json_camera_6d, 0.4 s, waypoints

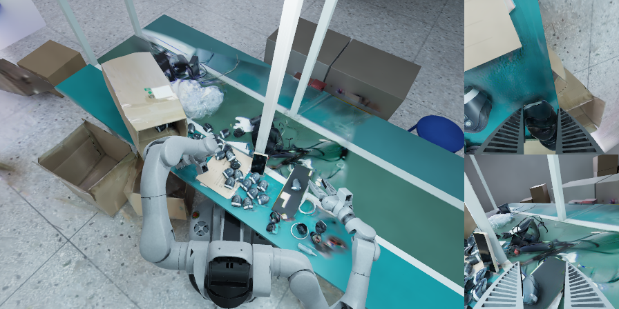R 415 137 1318, -30 -55 78, 94 -5 33, 67. L -275 59 1480, -54 28 80, -71 36 -61, 51. Camera 1347, 2 -52 -85
{"right": {"position": [0.415, 0.137, 1.318], "rotation": [0.140, -0.831, -0.539, 0.943, -0.055, 0.329], "gripper": 0.067}, "left": {"position": [-0.275, 0.059, 1.480], "rotation": [0.456, 0.890, -0.010, -0.711, 0.358, -0.605], "gripper": 0.051}}

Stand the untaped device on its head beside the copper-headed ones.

{"right": {"position": [0.416, 0.137, 1.318], "rotation": [0.132, -0.825, -0.549, 0.945, -0.063, 0.321], "gripper": 0.069}, "left": {"position": [-0.276, 0.059, 1.483], "rotation": [0.455, 0.891, -0.004, -0.711, 0.360, -0.604], "gripper": 0.065}}
